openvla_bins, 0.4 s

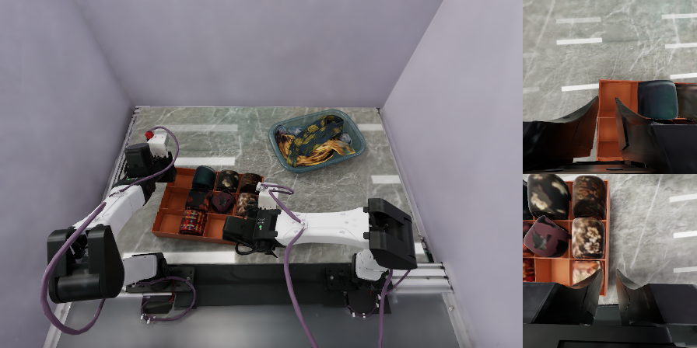R -3 142 790, 2 -28 96, 100 10 0, 25. L -317 -15 879, 7 -35 93, 100 4 -6, 28. Camera 858, 2 -51 -86

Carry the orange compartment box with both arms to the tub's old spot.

118 135 127 129 130 129 47 122 132 129 129 127 129 73
